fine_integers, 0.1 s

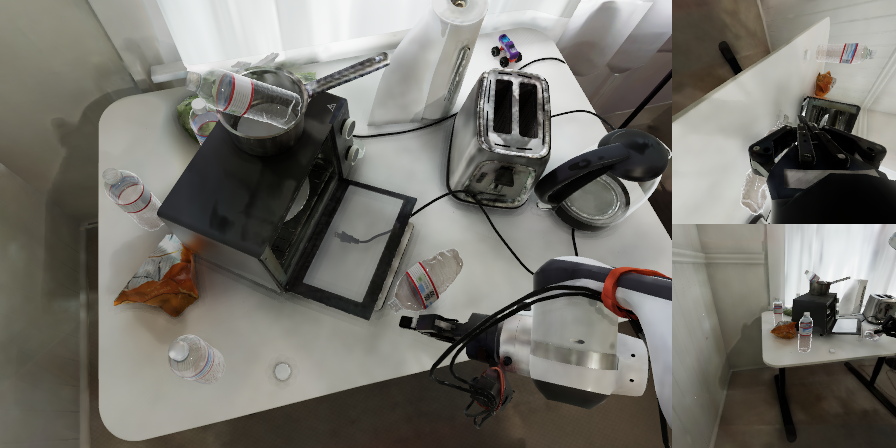R 439 106 82, 48 71 -52, 19 49 85, 0. Camera 322 268 856, 40 -10 -91, -26 -97 0
43938,10647,8191,5831,24050,13147,1

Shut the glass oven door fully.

44250,12385,6961,8026,22984,13701,35
